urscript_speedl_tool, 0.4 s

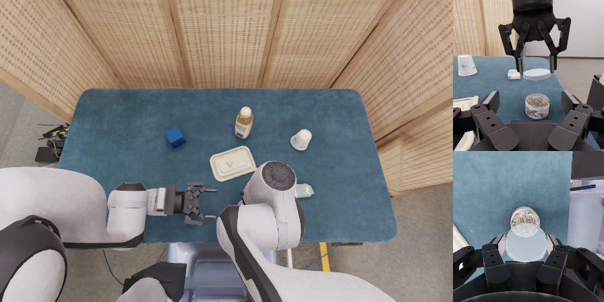R 75 731 68, -10 99 -10, -8 -11 -99, 56. L -41 737 83, 99 16 -1, 0 -2 -100, 80. Camera 852, 0 94 35, 100 0 0

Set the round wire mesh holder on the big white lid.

speedl(in_tool([0.003, 0.003, 0.078, 0.07, 0.08, -0.07]), a=5) # right
rq_move(208) # right
speedl(in_tool([-0.097, 0.023, 0.092, 0.01, -0.23, 0.01]), a=5) # left
rq_move(16) # left
